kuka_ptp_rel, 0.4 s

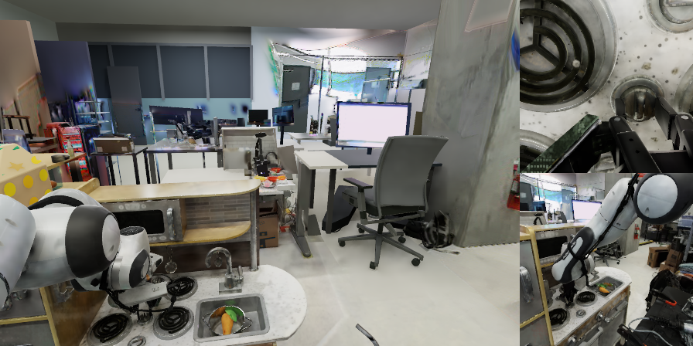R joints 10 73 -4 -69 9 149 -20, 732 93 24, 9 4 -100, -37 93 0, 30. Camera -30 -242 744, 96 -8 -28, -9 -100 0

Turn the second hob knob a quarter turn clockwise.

PTP_REL {A1 0.01, A2 0.00, A3 0.03, A4 0.01, A5 -0.01, A6 0.04, A7 -0.22}
GRIP(0.0)
